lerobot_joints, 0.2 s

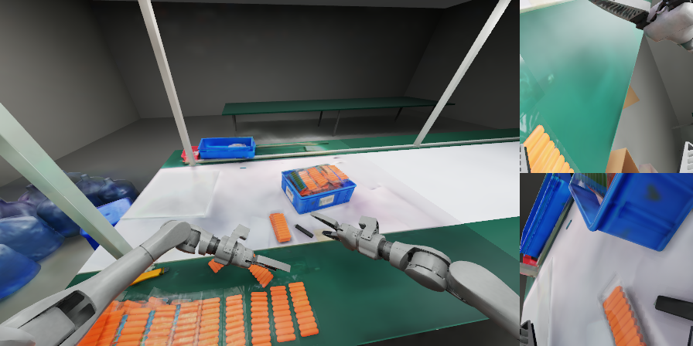R joints -85 -49 12 -112 109 -29 -4, 488 -224 159, 72 52 -45, -14 -53 -84, 119. L joints 44 43 27 -99 -65 63 -43, 309 -35 140, -13 -93 -35, -37 -28 88, 119. Base. Camera 54 24 733, 83 3 -56, 2 -100 -2
{"right_j1.pos": -84.6, "right_j2.pos": -48.8, "right_j3.pos": 11.9, "right_j4.pos": -112.0, "right_j5.pos": 109.0, "right_j6.pos": -29.5, "right_j7.pos": -3.5, "right_grip.pos": 99, "left_j1.pos": 44.4, "left_j2.pos": 43.4, "left_j3.pos": 26.9, "left_j4.pos": -99.1, "left_j5.pos": -65.3, "left_j6.pos": 63.5, "left_j7.pos": -43.0, "left_grip.pos": 99, "forward.pos": 0.0, "left.pos": 0.0, "turn_left.pos": 0.0}

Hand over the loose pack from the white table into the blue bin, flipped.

{"right_j1.pos": -84.6, "right_j2.pos": -48.8, "right_j3.pos": 11.9, "right_j4.pos": -112.0, "right_j5.pos": 109.0, "right_j6.pos": -29.5, "right_j7.pos": -3.5, "right_grip.pos": 99, "left_j1.pos": 43.4, "left_j2.pos": 44.1, "left_j3.pos": 28.1, "left_j4.pos": -99.7, "left_j5.pos": -65.3, "left_j6.pos": 63.5, "left_j7.pos": -41.4, "left_grip.pos": 99, "forward.pos": -0.2, "left.pos": 0.0, "turn_left.pos": 0.0}
